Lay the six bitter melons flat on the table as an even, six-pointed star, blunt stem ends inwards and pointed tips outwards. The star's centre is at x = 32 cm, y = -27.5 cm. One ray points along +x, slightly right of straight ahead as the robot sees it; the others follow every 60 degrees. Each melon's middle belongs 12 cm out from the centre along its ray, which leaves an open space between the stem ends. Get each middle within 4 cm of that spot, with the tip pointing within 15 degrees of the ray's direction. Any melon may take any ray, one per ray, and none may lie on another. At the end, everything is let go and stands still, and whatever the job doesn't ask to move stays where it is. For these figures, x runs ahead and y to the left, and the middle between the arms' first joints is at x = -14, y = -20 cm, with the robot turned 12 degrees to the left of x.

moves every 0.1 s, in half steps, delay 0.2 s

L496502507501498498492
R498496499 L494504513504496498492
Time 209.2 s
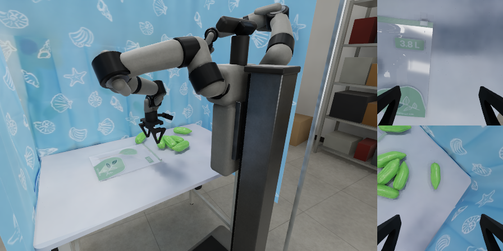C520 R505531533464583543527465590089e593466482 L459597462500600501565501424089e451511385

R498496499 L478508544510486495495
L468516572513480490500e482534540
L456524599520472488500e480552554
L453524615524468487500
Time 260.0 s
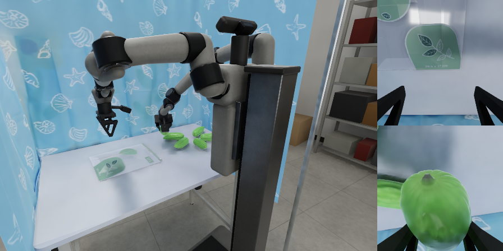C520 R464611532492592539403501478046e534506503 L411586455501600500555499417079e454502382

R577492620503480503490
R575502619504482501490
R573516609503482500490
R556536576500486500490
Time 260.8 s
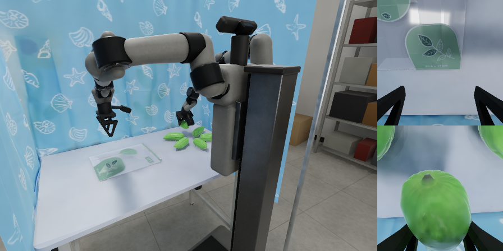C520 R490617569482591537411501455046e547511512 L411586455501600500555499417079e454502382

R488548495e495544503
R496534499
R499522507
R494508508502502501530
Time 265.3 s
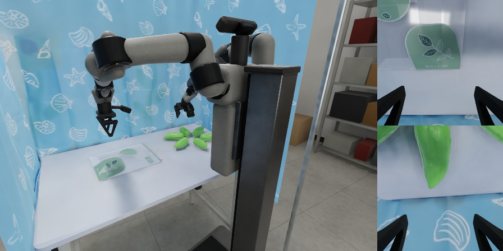C520 R489602569481591537411500454074e552501511 L411586455501600500555499417079e454502382

hold
hold
hold
hold
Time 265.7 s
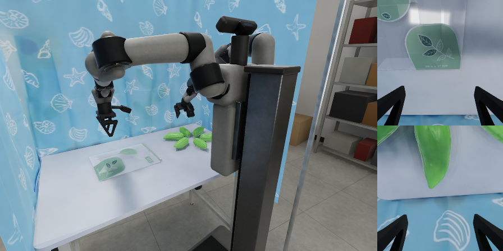C520 R489602569481591537411500454074e552501511 L411586455501600500555499417079e454502382

done
